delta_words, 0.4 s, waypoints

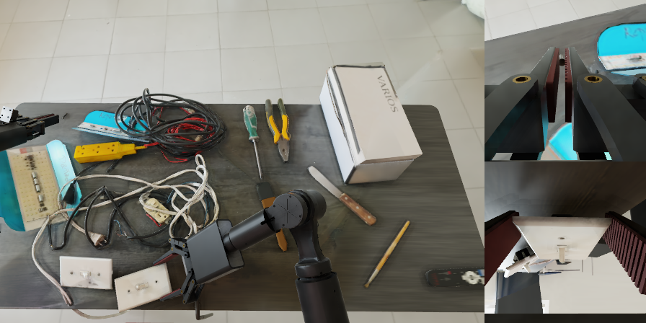R -176 743 82, -71 66 -23, 32 1 -95, 69. L -511 707 484, 23 67 71, 95 0 -30, 5. Camera 764, 0 89 45, 100 0 0

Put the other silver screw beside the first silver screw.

R right 2 down 2 away 2 tipaway 0 close 41 L right 3 down 33 away 3 tipaway 0 open 14
